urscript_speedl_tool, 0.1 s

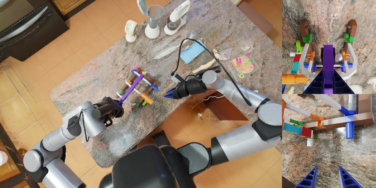R 156 863 148, -71 70 -6, 46 53 71, 34. L -115 782 85, 21 94 27, -78 -1 62, 14. Camera 960, 0 99 17, 100 0 0

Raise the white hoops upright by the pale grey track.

speedl(in_tool([0.000, 0.000, 0.000, 0.00, 0.00, 0.00]), a=5) # right
rq_move(171) # right
speedl(in_tool([-0.023, -0.002, 0.004, 0.00, 0.00, 0.00]), a=5) # left
rq_move(255) # left
